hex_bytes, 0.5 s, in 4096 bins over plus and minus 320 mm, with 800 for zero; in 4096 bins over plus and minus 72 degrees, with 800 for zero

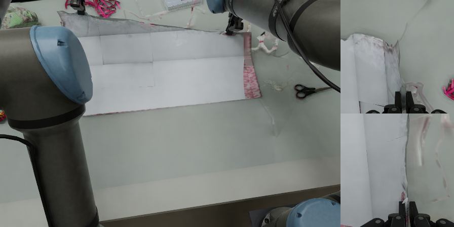R 206 780 729, -15 99 0, 2 1 100, 9. L -288 704 745, -15 99 1, 2 0 100, 9. Camera 856, 0 89 46, 100 0 0

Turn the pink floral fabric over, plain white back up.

80284584E7FD7DF81CFFF7FD87E88D8077DF81EFF0
